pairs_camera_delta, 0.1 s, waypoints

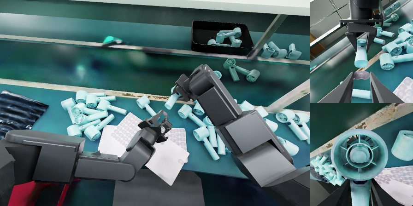R 92 -32 605, -46 35 82, 72 69 12, 30. L 32 46 530, 49 -63 60, 72 68 13, 27. Base. Camera 657, 0 -50 -87

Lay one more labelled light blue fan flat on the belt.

R: position x=+6 y=-4 z=-1 rotation rx=+0.6 ry=+0.3 rz=-0.2 grip=-30 | L: position x=+4 y=-7 z=-1 rotation rx=+0.5 ry=+0.3 rz=+0.0 grip=-5 | base forward=+0 left=+0 turn_left=+0.0
